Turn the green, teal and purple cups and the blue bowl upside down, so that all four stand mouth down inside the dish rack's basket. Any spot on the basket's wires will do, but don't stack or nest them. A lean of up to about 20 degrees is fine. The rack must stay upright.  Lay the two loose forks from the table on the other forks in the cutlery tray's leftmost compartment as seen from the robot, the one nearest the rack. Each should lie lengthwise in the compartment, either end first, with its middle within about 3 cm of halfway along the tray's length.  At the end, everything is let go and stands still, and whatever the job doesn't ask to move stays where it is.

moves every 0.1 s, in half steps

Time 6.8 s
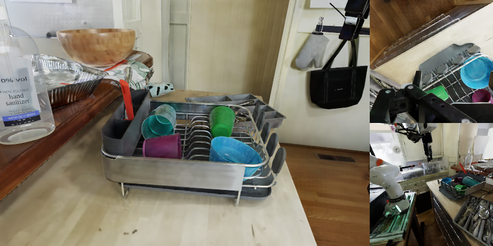C526 R578516376493600500438496421084e696454337

R485512501505486497500
R472526504512472493500
R452542508527442487500
R436554512538418482500
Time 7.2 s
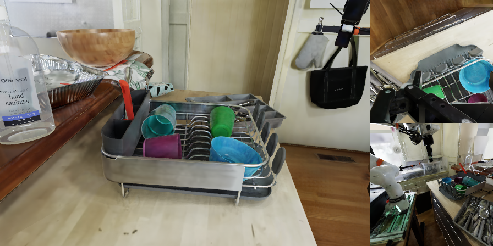C526 R575519377496600506452504412084e693452339

R422564515545400478500
R412566518547392474500
R391570534545394469500
R375574550543400465500
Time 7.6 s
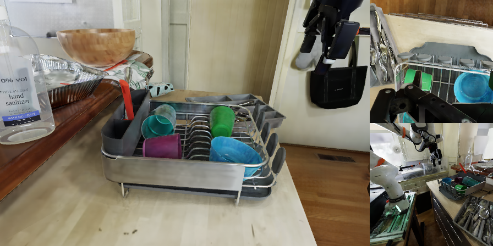C526 R563529380499595530503530405084e681447344

R359574563536408462500
R347574569533416460500
R351578569533416448495
R357584568535414438495
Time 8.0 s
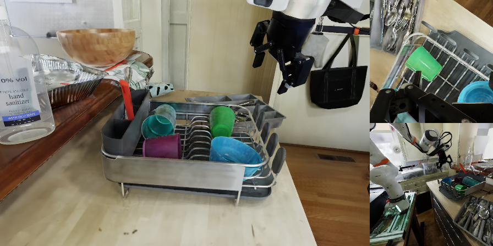C526 R545541390502588548551541424082e658443351

R379588559534412429491
R400590550535412422500
R421582543535418422494
R431574537535424426500
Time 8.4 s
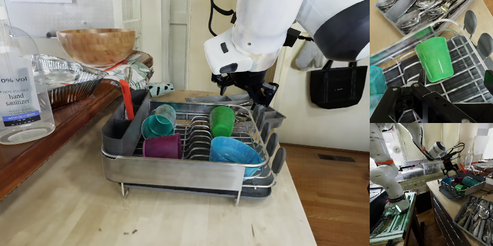C526 R533556397507575566590524463074e633446357

R446562531527444445500
R458556527518462463500
R471530518511480478500
R480506513508490489500
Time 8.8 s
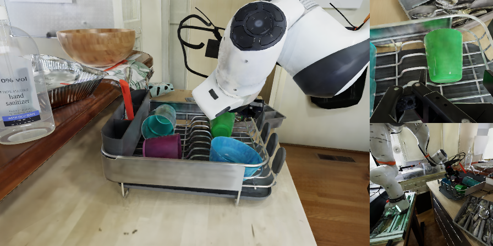C526 R529566400507568573598508483073e621451361

R484488509504494495500
R486480508504496498500
R489480506
R492482507
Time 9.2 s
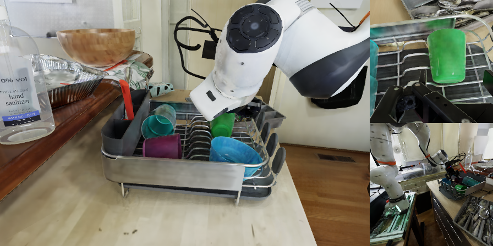C526 R527566401507568573598507484073e620451361

R494486506
R496490502
R498494501
hold
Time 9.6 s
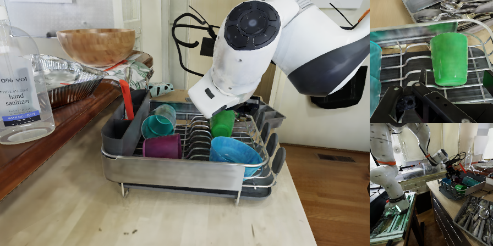C526 R527564401507567574599507485073e620451361

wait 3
R505520509
R506540519497498499500
R508562527
R508582532494498501500
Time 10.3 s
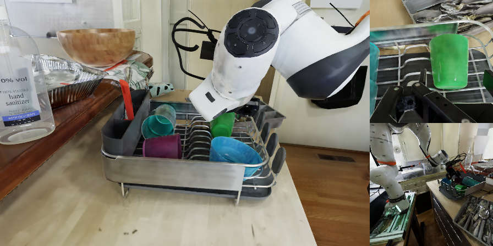C526 R527567404507566575599505486073e619452362

R506586528493500504500
R504584525494500506500
R501572518494502506500
R500562513494502506500
